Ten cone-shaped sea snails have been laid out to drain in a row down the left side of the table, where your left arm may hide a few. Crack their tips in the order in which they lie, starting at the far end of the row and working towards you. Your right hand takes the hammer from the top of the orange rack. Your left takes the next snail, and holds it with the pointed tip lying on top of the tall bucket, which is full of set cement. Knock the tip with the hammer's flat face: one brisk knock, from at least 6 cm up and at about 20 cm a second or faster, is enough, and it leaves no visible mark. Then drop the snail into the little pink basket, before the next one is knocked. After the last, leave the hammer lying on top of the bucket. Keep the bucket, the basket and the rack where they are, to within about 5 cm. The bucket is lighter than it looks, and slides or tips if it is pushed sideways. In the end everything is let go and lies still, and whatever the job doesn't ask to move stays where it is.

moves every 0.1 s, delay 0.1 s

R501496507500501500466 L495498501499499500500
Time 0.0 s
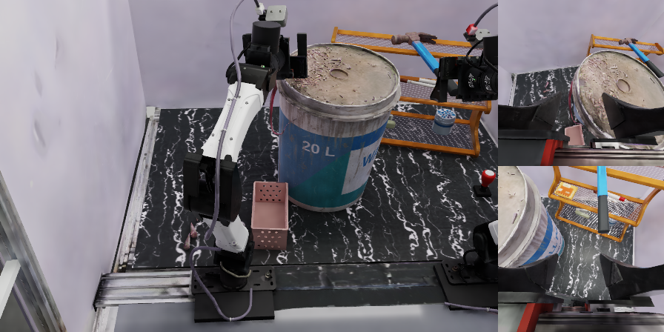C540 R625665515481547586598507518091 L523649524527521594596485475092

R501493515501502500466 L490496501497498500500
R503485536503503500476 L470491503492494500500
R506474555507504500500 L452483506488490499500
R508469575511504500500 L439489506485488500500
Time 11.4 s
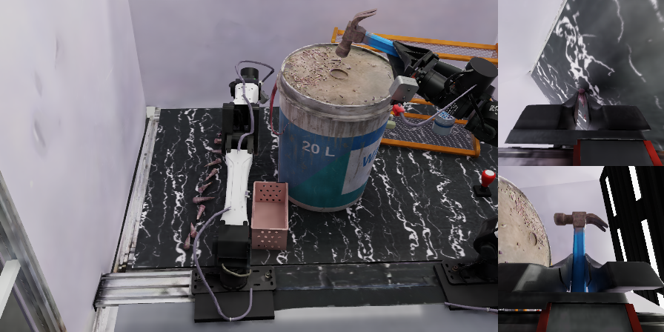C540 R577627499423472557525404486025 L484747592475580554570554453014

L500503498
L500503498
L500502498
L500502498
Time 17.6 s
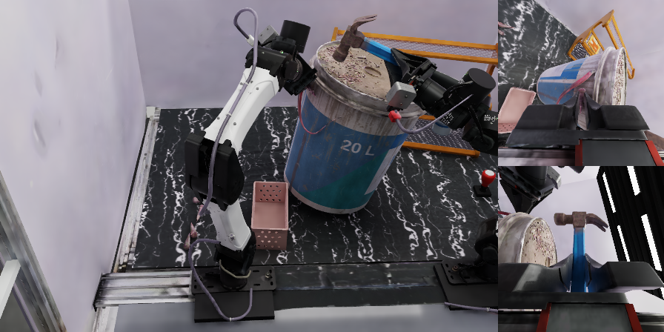C540 R576629495425468558531406488025 L536659516521552583572434523012

L521481494508509493490
L520482494508510493490
L518483495508510492490
L515485497508511491490
L512485500509512490490
L510483503510513489490
L511480505512514488490
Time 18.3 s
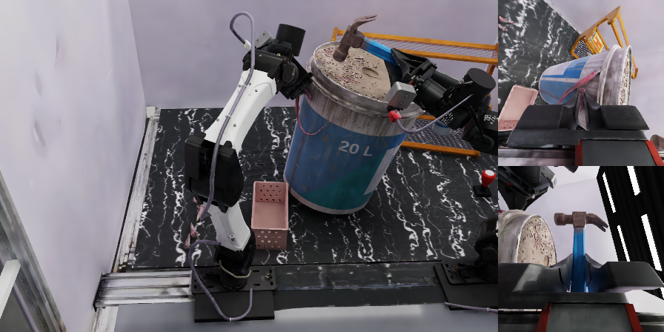C540 R576628495425468558531406488025 L534663516521555581571435526012

L514478506514516487490
L516477507515518487490
L518475507516519486490
L520474508516520486490
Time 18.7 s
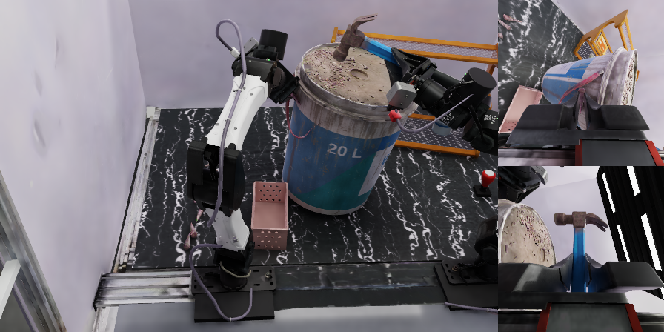C540 R576628495425468557531406488025 L527667518523556579568433528012

L522473508517520486490
L523472507517520487490
L524471506518520487490
L524471505518520488490
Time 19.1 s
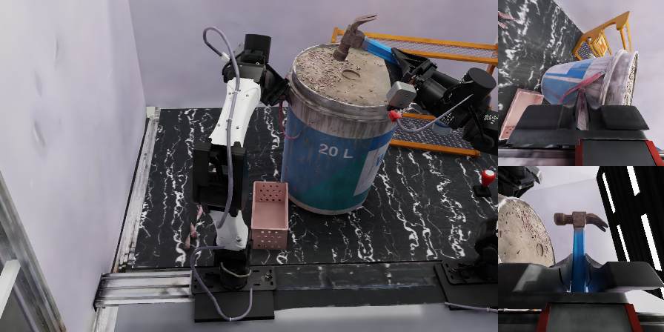C540 R576628495425468557531406488025 L524670521528555578565429527012

L524471506518520488490
L524470505518520489490
L524470505518520489490
L524470504518519490490
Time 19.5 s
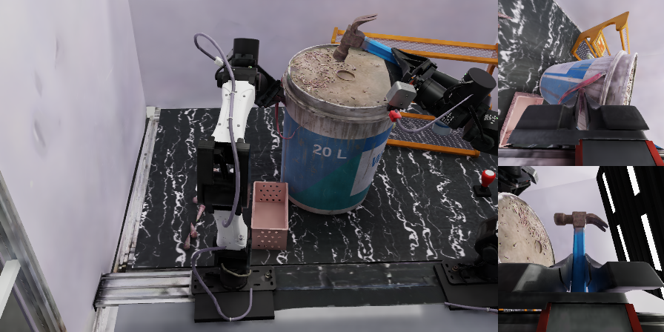C540 R576628495425468557531406488025 L521673524534553578561425525012

L524470501518518490490
L523469499518517490490
L521471498518516491490
L519472497518515491490
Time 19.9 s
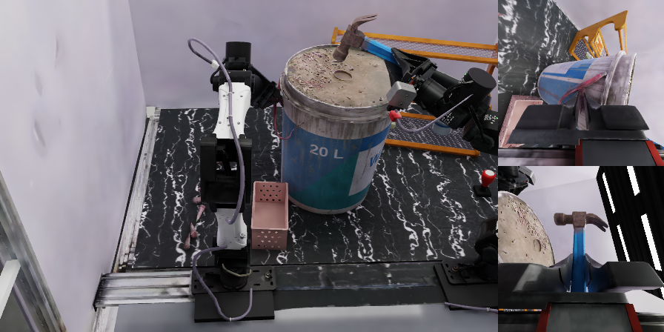C540 R576628495425468557531406488025 L520675526540551577558422522012

L515473497517514493490
L511472497517512495490
L506470497518511496490
L501470499518509497490
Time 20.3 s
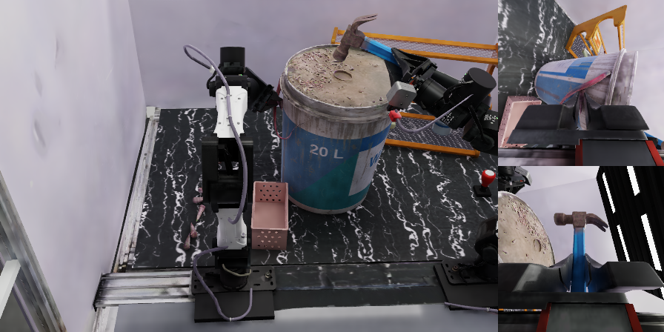C540 R576628495425468557531406488025 L520677526546549575554418520012

L494471499518509499490
L487469502519507501490
L484470503519506502490
L485471503519506503490
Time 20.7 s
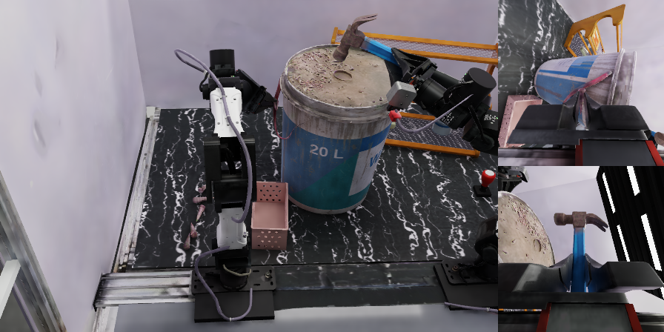C540 R576628495425468557531406488025 L516677525550546573551416519012

L490471502518507503490
L493470501518507504490
L499469501518507504490
L502467501519506505490
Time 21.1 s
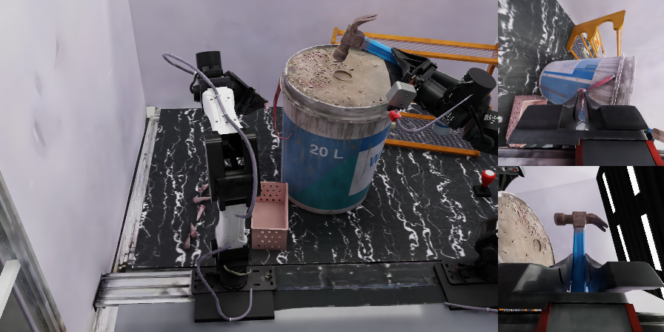C540 R576628495425468557531406488025 L510678525551546573549415520012

L505465502520506505490
L504465502520505505490
L504465503520505505490
L503465503519504505490
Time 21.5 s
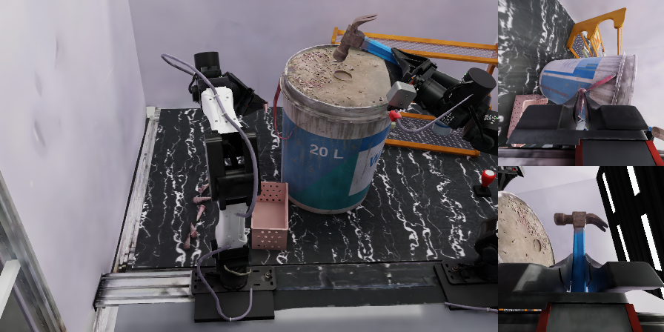C540 R576628495425468557531406488025 L511679525552546572549415519012

L503466503519503505490
L502468504518502504490
L502473505515502503490
L501482506510501502490
